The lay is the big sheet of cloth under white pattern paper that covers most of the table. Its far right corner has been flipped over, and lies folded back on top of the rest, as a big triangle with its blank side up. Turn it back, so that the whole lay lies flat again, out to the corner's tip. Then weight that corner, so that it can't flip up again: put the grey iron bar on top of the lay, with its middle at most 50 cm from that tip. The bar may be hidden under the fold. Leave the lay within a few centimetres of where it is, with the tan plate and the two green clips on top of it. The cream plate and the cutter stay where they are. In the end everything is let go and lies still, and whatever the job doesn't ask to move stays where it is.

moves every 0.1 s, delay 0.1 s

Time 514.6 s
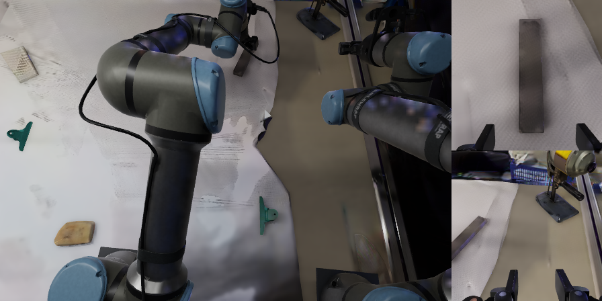C566 R590643402493564576600500509040 L513692447513594533593500462080

done
